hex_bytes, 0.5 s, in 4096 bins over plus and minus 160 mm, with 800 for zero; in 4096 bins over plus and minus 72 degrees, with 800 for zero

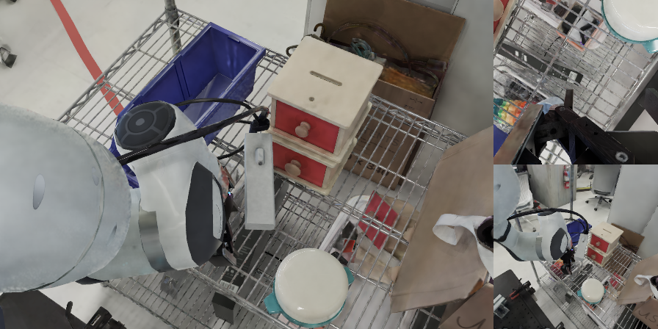R -24 788 368, 24 97 9, 3 9 -100, 74. Camera 907, 0 85 53, 100 0 0

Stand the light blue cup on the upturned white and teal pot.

6D74F67D87AF702872296
